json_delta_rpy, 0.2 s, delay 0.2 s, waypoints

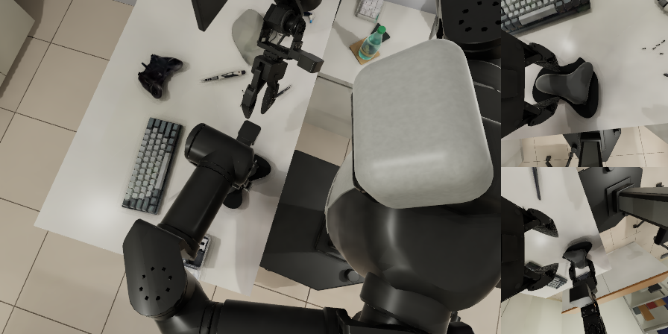R 330 -150 132, 0 71 -71, 39 65 65, 68. L 326 37 39, 1 -2 -100, -99 10 -1, 66. Camera 222 149 940, 8 -19 -98, -93 -38 0

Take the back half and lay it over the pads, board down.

{"right": {"position": {"x": -0.8, "y": 0.1, "z": -0.3}, "rotation": {"roll": 0.3, "pitch": -0.1, "yaw": -0.2}}, "left": {"position": {"x": -0.8, "y": -1.1, "z": -6.1}, "rotation": {"roll": -0.3, "pitch": 0.2, "yaw": 0.0}, "grip": 0.26}}
